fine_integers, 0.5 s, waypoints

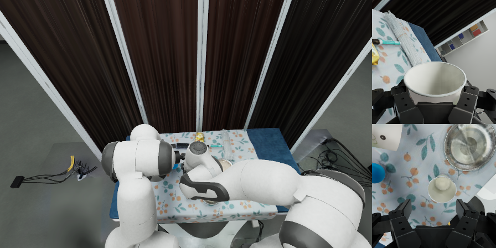R 323 92 181, 5 12 -99, -78 -61 -11, 68. L 492 54 147, 23 -95 -21, -49 -30 82, 66. Camera -96 75 1107, 66 4 -75, 2 -100 -3
32291,9236,18131,-27133,13169,129,6832,49190,5446,14719,17949,-3116,5853,6589

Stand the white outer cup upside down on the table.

35254,8025,23105,-28089,7619,425,6782,49297,5355,14796,16927,5764,-1387,6600
